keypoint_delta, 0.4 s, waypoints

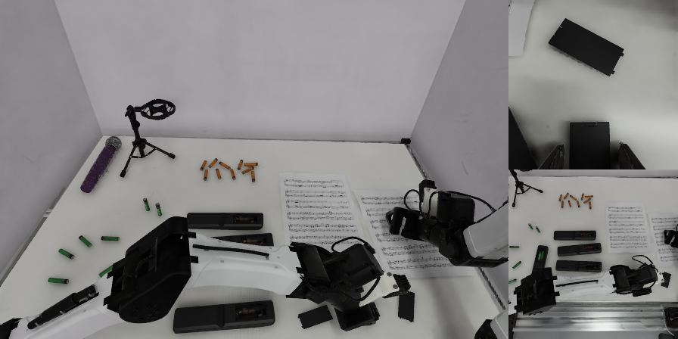R 415 639 549, -4 58 81, -99 -16 6, 94. L 245 656 312, 61 78 10, 13 2 -99, 46. Camera 670, 1 65 76, 100 -2 0

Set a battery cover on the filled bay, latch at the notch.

R500500500500500500500500500 L500500500497500520503500480
